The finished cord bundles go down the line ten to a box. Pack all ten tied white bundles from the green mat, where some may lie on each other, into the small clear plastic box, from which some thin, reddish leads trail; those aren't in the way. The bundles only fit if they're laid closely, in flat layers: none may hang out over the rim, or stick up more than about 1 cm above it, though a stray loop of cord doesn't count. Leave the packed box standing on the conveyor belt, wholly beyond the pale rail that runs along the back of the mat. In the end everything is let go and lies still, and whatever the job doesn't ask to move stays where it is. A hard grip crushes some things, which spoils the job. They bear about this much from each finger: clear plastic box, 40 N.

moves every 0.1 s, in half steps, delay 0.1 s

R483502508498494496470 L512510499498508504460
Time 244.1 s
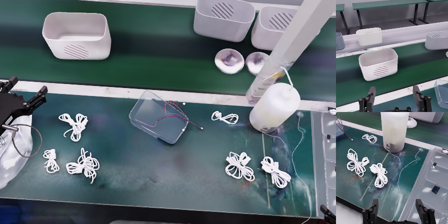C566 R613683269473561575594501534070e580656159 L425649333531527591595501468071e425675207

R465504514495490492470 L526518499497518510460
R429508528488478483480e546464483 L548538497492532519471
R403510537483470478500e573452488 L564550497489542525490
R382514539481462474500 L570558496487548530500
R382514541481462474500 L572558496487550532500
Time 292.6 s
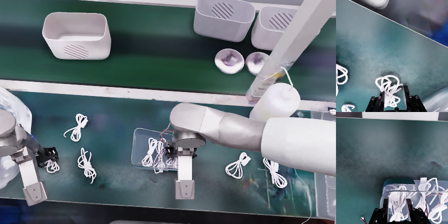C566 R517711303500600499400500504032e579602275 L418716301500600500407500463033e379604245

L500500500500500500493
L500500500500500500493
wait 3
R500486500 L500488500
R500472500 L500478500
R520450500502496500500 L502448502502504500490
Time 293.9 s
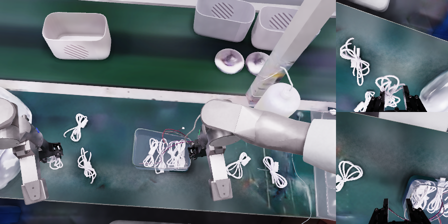C566 R539701301500600500402500481032e598596265 L432701302500600501403500477033e382601249

R641500487500470500500e606534418 L648500512500528500490e569508595
R635502485500470502500 L648502510500528500490e579514594
R633504484498472502500 L650502510500526500490
R631504486498472502500 L648502512500526500490
R611520488500484502500 L646502514500526500490
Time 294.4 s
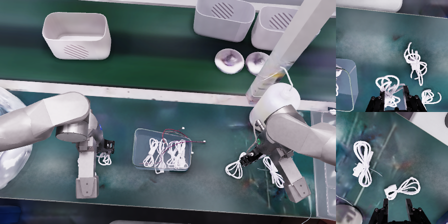C566 R574702298501600500412501453032e618601247 L468701305500600501400500500033e401601270

R595534488500494500500 L644502514500526500490
R563532489e510492481 L632504510500520500490
R534524494e500480500 L616506510500514500490
R518508502 L591506508500506500490
R506500503 L575506506e574496516
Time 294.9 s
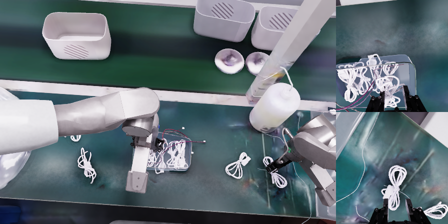C566 R588708296501600500413500451032e623602239 L498702308499600500401499515033e426603282

R498498504 L551506505e555488510
R498498504e493482511 L531502507
R498498504e493482511 L513500507
R501496506 L506500503
hold
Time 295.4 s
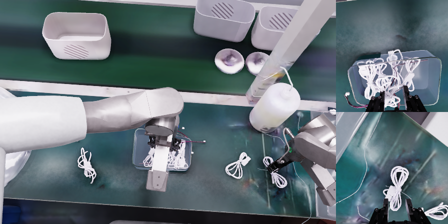C566 R588708297501600500413501451032e622600240 L506703308499600501401499515033e435603284

hold
hold
hold
hold
hold
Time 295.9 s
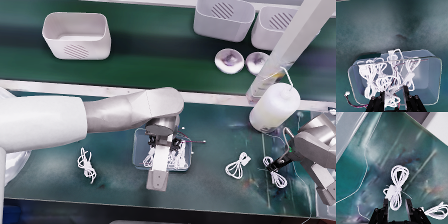C566 R588708297501600500413501451032e622600240 L506703308499600501401499515033e435603284

hold
R500504500 L502502500
R500506500 L504504500
R500508498 L504508498
R500508498 L504508498
